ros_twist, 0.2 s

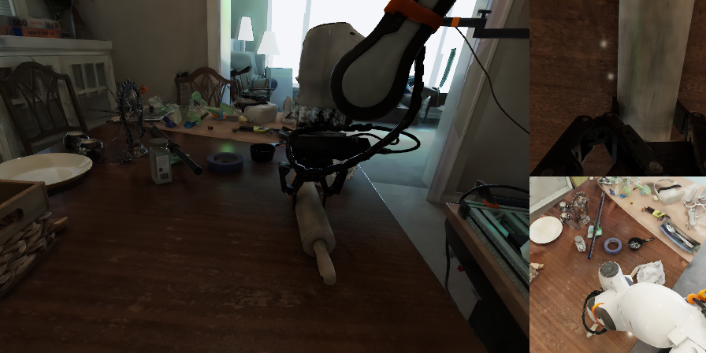R 476 -22 22, -2 0 -100, 97 24 -2, 58. Camera 459 529 326, 19 -89 -41, -97 -23 6

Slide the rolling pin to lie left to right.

twist: {linear: {x: -0.009, y: 0.196, z: 0.025}, angular: {x: 0.00, y: 0.00, z: 0.00}}
gripper: {position: 0.018}
